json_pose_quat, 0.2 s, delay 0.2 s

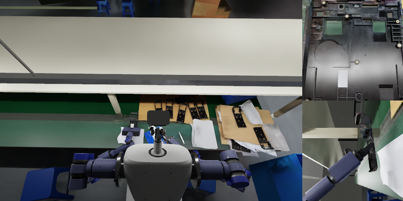R 300 -74 160, 67 74 -2, -1 -2 -100, 81. L 402 202 98, 64 -1 -77, -3 -100 -1, 75. Camera -94 32 1398, 52 0 -85, 1 -100 0
{"right": {"position": [0.300, -0.074, 0.160], "rotation": [0.654, -0.666, 0.255, -0.252], "gripper": 0.081}, "left": {"position": [0.402, 0.202, 0.098], "rotation": [0.000, 0.940, -0.017, 0.341], "gripper": 0.075}}

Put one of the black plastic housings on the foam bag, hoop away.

{"right": {"gripper": 0.082}, "left": {"position": [0.377, 0.217, 0.110], "rotation": [0.004, 0.938, -0.033, 0.344], "gripper": 0.034}}
